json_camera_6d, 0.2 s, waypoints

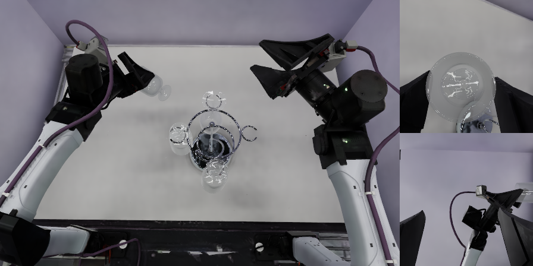R 132 -157 503, -60 -77 22, 1 26 97, 86. L -173 -162 706, 38 -63 68, 79 -16 -59, 68. Camera 850, -1 -35 -94
{"right": {"position": [0.132, -0.157, 0.503], "rotation": [0.798, -0.585, 0.146, 0.014, 0.261, 0.965], "gripper": 0.086}, "left": {"position": [-0.173, -0.162, 0.706], "rotation": [-0.476, -0.762, -0.439, 0.794, -0.158, -0.588], "gripper": 0.068}}

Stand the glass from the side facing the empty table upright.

{"right": {"position": [0.130, -0.146, 0.533], "rotation": [0.772, -0.594, 0.226, 0.012, 0.369, 0.929], "gripper": 0.086}, "left": {"position": [-0.190, -0.169, 0.735], "rotation": [-0.233, -0.798, -0.556, 0.918, 0.008, -0.396], "gripper": 0.050}}
